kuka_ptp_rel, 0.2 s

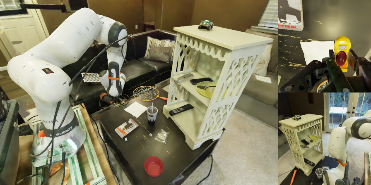R joints 24 60 12 -110 -112 161 123, 390 355 156, 30 4 -95, -27 96 -4, 27. Camera 83 -496 912, 41 70 -59, 86 -51 -2

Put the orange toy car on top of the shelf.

PTP_REL {A1 -1.23, A2 -8.32, A3 -0.18, A4 -6.49, A5 3.72, A6 -2.85, A7 -1.59}
GRIP(0.4)
